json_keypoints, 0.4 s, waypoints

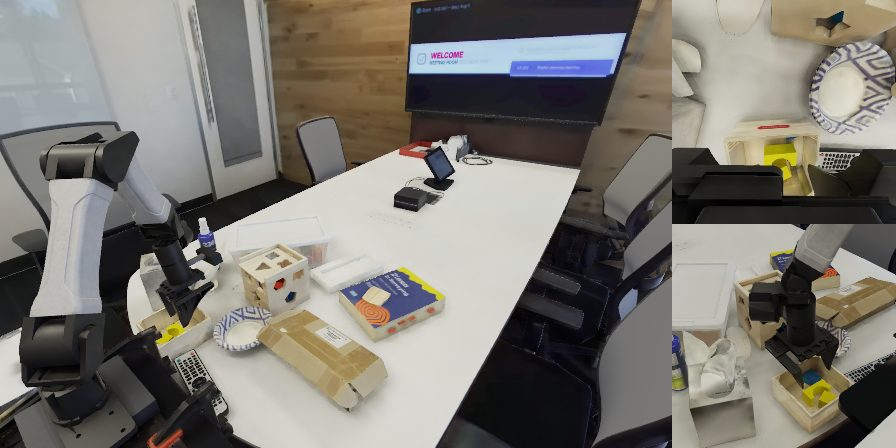R 233 218 70, 7 -14 -99, -6 -99 14, 74. Camera -10 -493 640, 70 56 -45, 62 -79 -2
{"arm": {"points": [224.0, 235.2, 188.9, 235.4, 264.5, 64.0, 229.7, 171.6, 77.0]}}

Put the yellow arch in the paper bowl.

{"arm": {"points": [222.6, 239.7, 168.5, 233.2, 267.8, 43.2, 227.9, 175.2, 57.0]}}
